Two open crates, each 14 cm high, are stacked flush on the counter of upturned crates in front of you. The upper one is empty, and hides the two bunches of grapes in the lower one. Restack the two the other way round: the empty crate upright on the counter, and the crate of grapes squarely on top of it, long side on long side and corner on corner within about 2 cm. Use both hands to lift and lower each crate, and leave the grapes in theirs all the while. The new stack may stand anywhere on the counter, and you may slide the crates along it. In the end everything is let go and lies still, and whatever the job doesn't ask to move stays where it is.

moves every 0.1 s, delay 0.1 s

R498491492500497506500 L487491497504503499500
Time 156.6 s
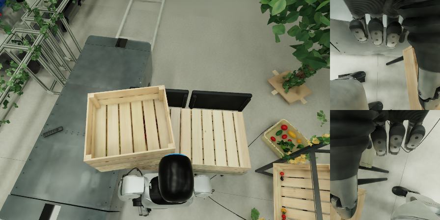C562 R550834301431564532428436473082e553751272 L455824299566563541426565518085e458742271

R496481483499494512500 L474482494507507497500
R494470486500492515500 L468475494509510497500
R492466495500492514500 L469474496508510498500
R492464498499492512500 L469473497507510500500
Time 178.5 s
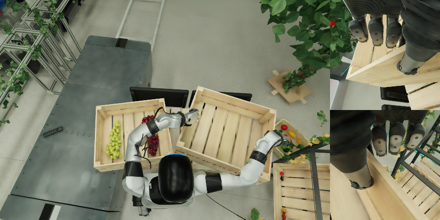C562 R638721326496600498414496450022e587693283 L537722361488583554599511506012e477695321

R508495500502498500490 L516486506505498498490
R508495500502498500490 L516486506505498498490
R507496501503498500490 L515486507506498498490
R503503504503497500490 L510492508506497498490
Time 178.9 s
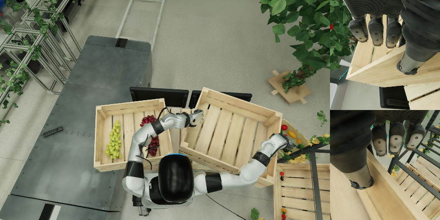C562 R642720322497600498412496452022e587693283 L542722360490583554599510503012e481695320

R498509509503496500490 L504498509506496498490
R496513511503496500490 L500502509506496498490
R495514512503496500490 L500503509506496498490
R496514511503496500490 L500503509506496498490
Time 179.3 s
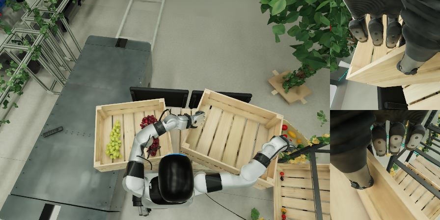C562 R643724321497600498412497453022e587694283 L544726360491583554599510502012e483696320

R496515510503496500490 L501503509506496498490
R496515509503496500490 L501503508506496499490
R496515509503497500490 L501503509506496499490
R496510510503496500490 L501497509506496498490
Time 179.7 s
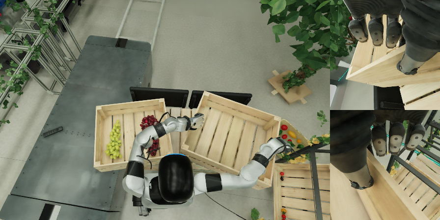C562 R643731321497600498412497453022e588695282 L544733360491583554599510502012e483700320

R496510510503496500490 L501498509506496498490
R497511510503496500490 L501500509506496498490
R497515510503497500490 L501503509505496498490
R497515510503497500490 L501503510506496499490
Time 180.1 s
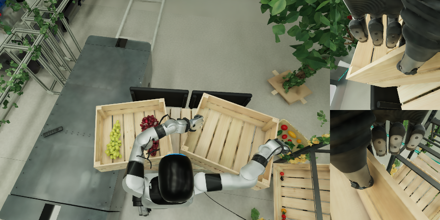C562 R643735321497600498412497452022e588696282 L544738360491583554600510502012e483703320

R497515509503497500490 L502503510506496499490
R497515508503497500490 L502503509506496498490
R497515509503497500490 L501503510506496498490
R497515509503497500490 L501503510506496499490
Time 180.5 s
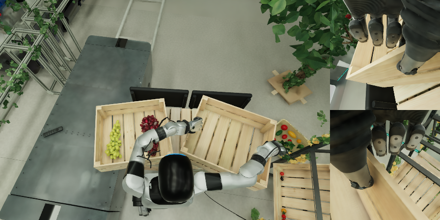C562 R643741321498600498412497453022e588697283 L544744360491584554600510502012e484706319

R497510509503497500490 L502497510506496499490
R498510508503497501490 L502498510506496499490
R498512509503497500490 L502500510506496498490
R498515508503497500490 L502503509506496498490
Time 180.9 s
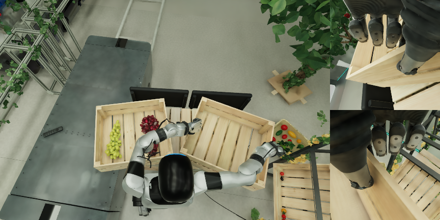C562 R643745321498600498412497453022e588698285 L544748360491584554599510502012e484708318

R498515507503497500490 L502503509506497499490
R499514507503497500490 L503501509506497499490
R499513506503498500490 L503501510506497499490
R499512506504498500490 L504500509506497498490
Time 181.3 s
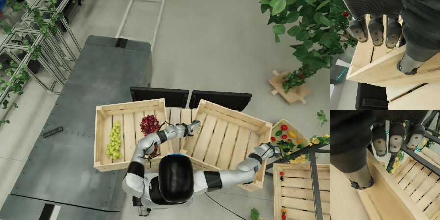C562 R643751321497600497412496452022e587700287 L543754360490584553599510502012e485711317

R500510506504498500490 L504498510507497498490
R500509506503498500490 L504497509506497498490
R500506506503498500490 L504495509506497498490
R500506504503498500490 L504495509506497499490
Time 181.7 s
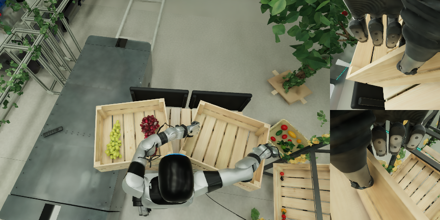C562 R643756322497600497412497452022e587702289 L543758360490584554599510503012e487713316

R501505504503498500490 L505494508506497499490
R500505504503498500490 L504494508506497499490
R500504505503498500490 L503493509506497499490
R500503504503498500490 L504493509506497499490
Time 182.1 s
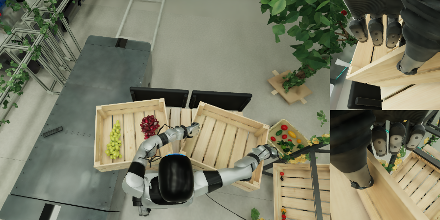C562 R643758321497600497412496452022e587703290 L543760360490584554599510503012e488714315

R500503504503498500490 L504493508506497499490
R500503504503498500490 L503493508506497499490
R499502504502498500490 L503492507505497499490
R499502503 L503493507504497499490
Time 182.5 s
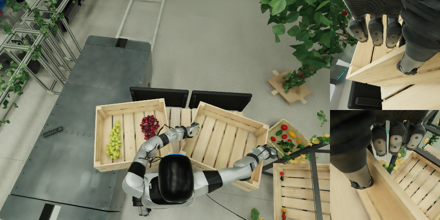C562 R643759322498600499412497452022e587704291 L543762361491583555600510503012e489714314

R498502502501497501490 L502493506504497500490
R498503502 L502494506504497500490
R497503501 L502494504504497500490
R497504502 L501495505504497500490
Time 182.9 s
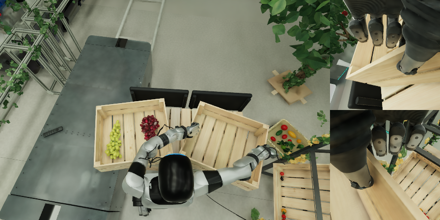C562 R643759322498600500412498452022e587705291 L543762361491583555600509503012e489715314

R497504502499497502490 L501496504503497501490
R497504501499497502490 L500496504503497501490
R496505500499497502490 L501496503503497501490
R495505500499497502490 L501497503502498501490
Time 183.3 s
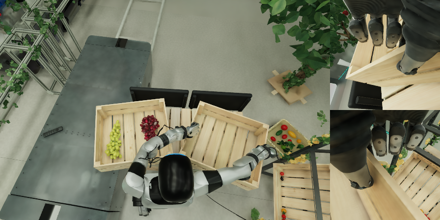C562 R643759323498600500413498451021e586705291 L543762361491583555600509503012e489715314

R496505499499498502490 L499498503502497502490
R496506499499498502490 L500499502502498502490
R495506499498497502490 L500499502502498502490
R495507499498497503490 L499500502502498502490
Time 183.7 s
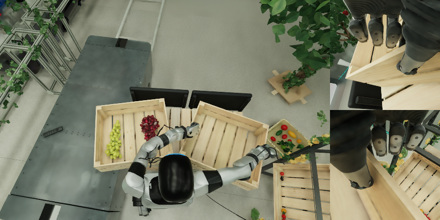C562 R643760322498600500412498452021e587705291 L543762361491583555600509503012e489715314

R495507499498497502490 L499500502502497502490
R495506500498497502540 L499500501502497502540
R495506500498497502540 L499500501502497502540
R496504500499498502540 L501500500501500501540
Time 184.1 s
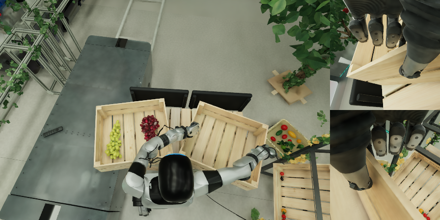C562 R641761323496600498414496448052e586705291 L542763362486582556599511509043e489715314

R501501497500501501528 L504499498501502500537
R501501497500501500519 L504499498501502500526
R502500497500502500507 L504498498501502500510
R502499497 L503498498
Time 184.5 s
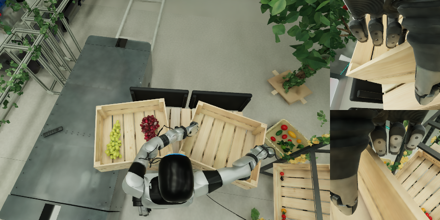C562 R641762323495600498415495448079e586706291 L542763362487582556599511508078e490715314

R503499497 L503498499
R502499497
R502499497
R502499498
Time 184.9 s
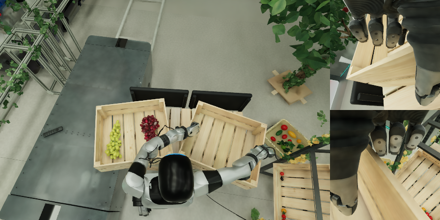C562 R640762323495600498415495448079e586706291 L543762362488582556599511507078e490715314

R502499498
R502499498
hold
hold
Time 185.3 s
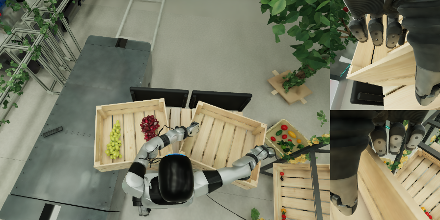C562 R641762323495600498415494448079e587705290 L543762362487582556599511507078e489714314

hold
R501487499 L500488500
R501474500 L500475500
R500463498 L501460498
R498459498496498500500 L505453495
R482460509498494500500 L484454495498498498500
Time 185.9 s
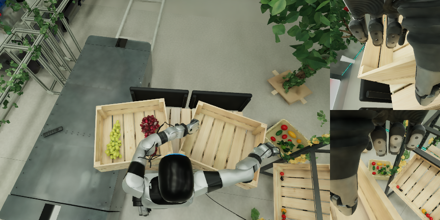C562 R641749323494600502413496450079e587699286 L542751363486580558599512507078e483710317

R465464523501490501500 L464459496497496497500
R453466532502487501500 L452461495497495497500
R450465536503486500500 L455461492497497496500
R461474529503489499500 L469473492498498496500
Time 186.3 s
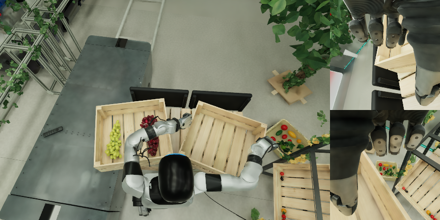C562 R629737330490599504419494442079e588696279 L524738364481581555598512515078e469705320

R473485521503492499500 L481486493498499497500
R481493516503494499500 L489494495499499497500
R482494516504495500500 L485495499500498498500
R481494517504495500500 L485496500500498498500
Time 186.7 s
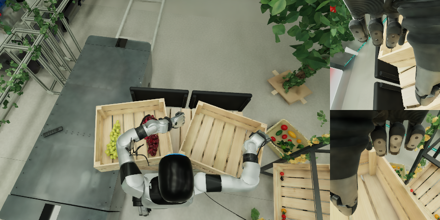C562 R622735334490599505422495438079e588695279 L517735363481583553598511517078e460704318

R480494517504494500500 L485495500500498498500
R479494517504494500500 L485495500500498497500
R479494517504494500500 L485495499500498497500
R484494515504495500500 L490495499500499497500
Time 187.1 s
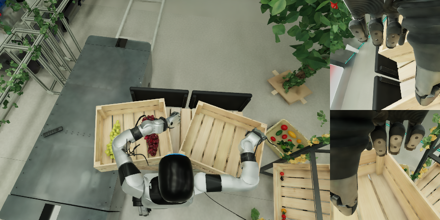C562 R617735337488599506424495436079e588695279 L511735362480583552597511520078e456704317

R484494515504495500500 L490495499500499498500
R482494515504495500500 L488495500500498498500
R479494516504494500500 L485496500500498498500
R479494516504494500500 L485496499500498497500
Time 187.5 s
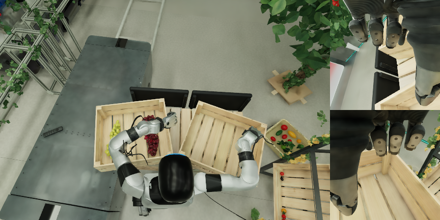C562 R613735339487599508425495433079e588695280 L507735362479583551597511521078e452704315

R479494516505494500500 L484495500500498498500
R479494516505494500500 L485495499500498498500
R479494516504494500500 L485495499501498498500
R479494516504494500500 L485496499501498497500
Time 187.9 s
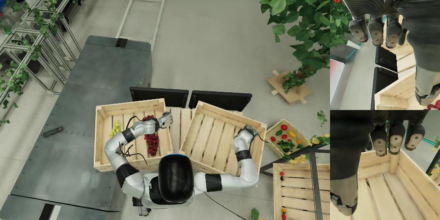C562 R608735342485598510428496431079e588695281 L501735362478584550597511523078e449703313

R483495513504495500500 L490495500501498498500
R483495512504495500500 L490494501
R481495513504495500500 L487495500501498498500
R478495514504495500500 L483496500500497498500
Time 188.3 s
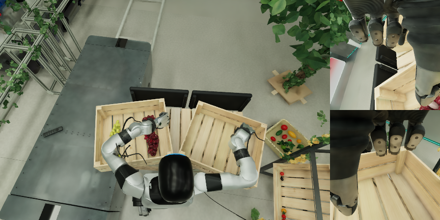C562 R603735345484598512430497429079e587695283 L496736361477584550596511526078e445703310

R478495513504495500500 L485496499500498498500
R478495513504495500500 L485495499501498498500
R479494513504495500500 L484496499501498498500
R478494514504494500500 L484496499501498498500
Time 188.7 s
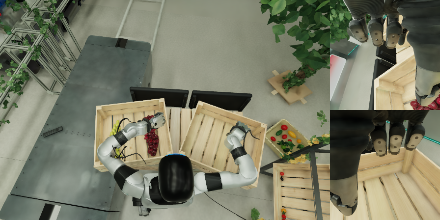C562 R598735347483598513432498427079e587694285 L490736361477584549595510528078e442702307

R478494513504495500500 L484495500501498498500
R482495511504495500500 L489495500
R483495510504495501500 L489496500501498499500
R481495511504495501500 L487497499
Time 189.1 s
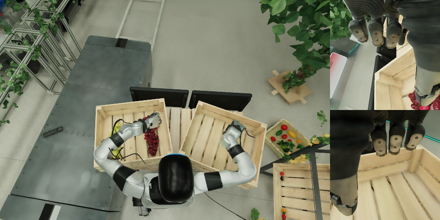C562 R593736349481597514433498425079e586694288 L486736360476584548595510529078e439701304

R478494512504495500500 L483497499501497499500
R477494512505495500500 L483496499501497499500
R478495512505495501500 L484496500502497499500
R478495512505495501500 L484495500502498499500
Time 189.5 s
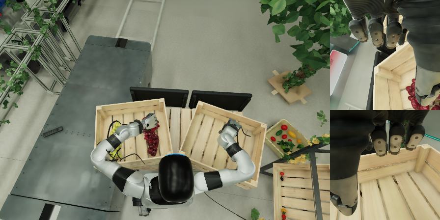C562 R588736351480597516435499424079e586694290 L480736359475585547594510532078e436701301

R477494512504495501500 L484496500502498499500
R477494511504495501500 L483496500501498499500
R482494509504496500500 L488496500
R482495509504496500500 L487496500502498499500
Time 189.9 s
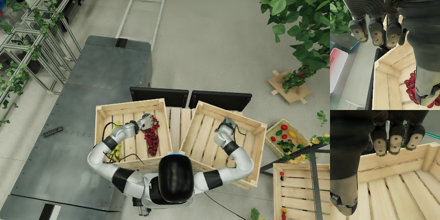C562 R582736354478596517437499422079e585694293 L475736358475585546594510533078e434699298

R480494510505495500500 L484497500502497499500
R478495510505495501500 L481497500502496500500
R477494510505495501500 L483495500502497499500
R477494510505496501500 L483496500502498499500
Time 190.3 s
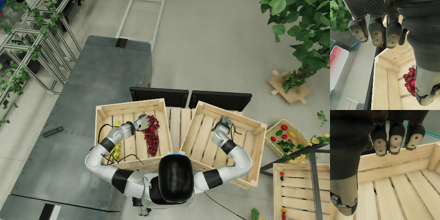C562 R578737355477596518439501421079e584695295 L470737358474585545593510536078e433698295

R477494510505496501500 L482497500502498499500
R477494510504495501500 L482497500502497500500
R477494510505495501500 L480496501502496500500
R482493508504496501500 L486495501502497500500
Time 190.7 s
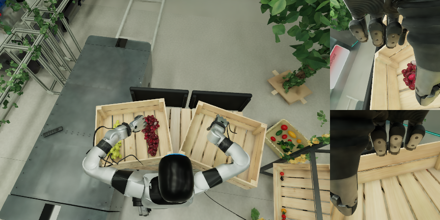C562 R572737357476595519441502419079e582695299 L465738356473585545592509537078e431697292

R482494507504497501500 L485496501502497500500
R480493508505496501500 L484497500502497500500
R478494509505496501500 L480498500502497500500
R478494509505496501500 L480497500502497500500
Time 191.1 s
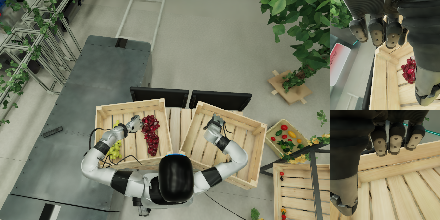C562 R567738359475595520442502419079e581697301 L460738355473585544592509539079e430696290

R477494509505496502500 L480497500502496501500
R478494508505496502500 L480497500502496501500
R478493509505496502500 L480496500502497500500
R477493509505496501500 L480497500502497500500
